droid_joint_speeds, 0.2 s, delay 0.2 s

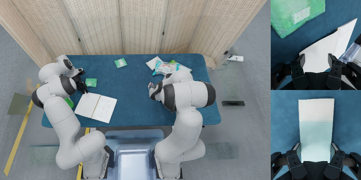R joints 7 19 -6 -146 7 166 65, 446 -252 13, 1 0 -100, -91 42 -1, 63. L joints 31 51 -11 -85 -5 89 4, 487 395 36, -57 -47 -67, -21 -71 68, 51. Camera -106 -22 1211, 46 0 -89, 0 -100 0

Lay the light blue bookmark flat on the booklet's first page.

[0.08, -0.31, -0.10, -0.08, -0.11, -0.22, 0.08, 0.51, 0.00, 0.00, 0.00, 0.00, 0.00, 0.00, 0.00, 0.39]
